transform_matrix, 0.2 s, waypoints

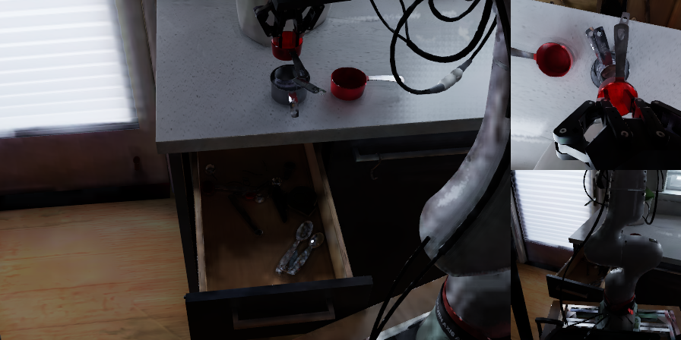R 623 7 115, 2 0 -100, 14 99 0, 31. Camera -284 467 829, 63 -27 -73, -40 -92 0
matrix: -0.991 0.135 0.020 0.623 0.135 0.991 -0.001 0.007 -0.020 0.002 -1.000 0.115; gripper: 0.031

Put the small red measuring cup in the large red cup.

matrix: -0.990 0.135 0.032 0.584 0.135 0.991 -0.001 -0.056 -0.032 0.003 -0.999 0.115; gripper: 0.045
